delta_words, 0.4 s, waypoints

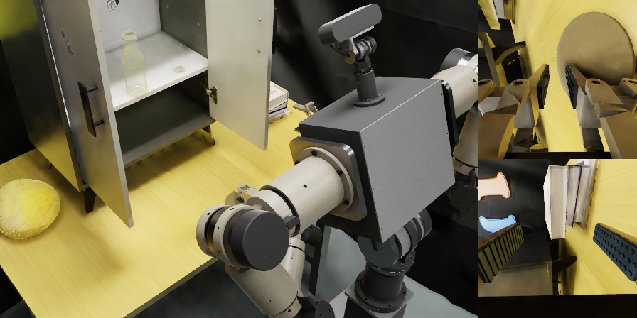R 183 1127 1533, -65 17 74, 11 99 -13, 76. L 0 1221 1264, -35 49 80, 19 87 -45, 20. Base. Camera 1248, 0 65 76, 100 0 0

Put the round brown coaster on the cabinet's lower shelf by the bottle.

L right 7 near 18 ccw 2 open 3 B500500500
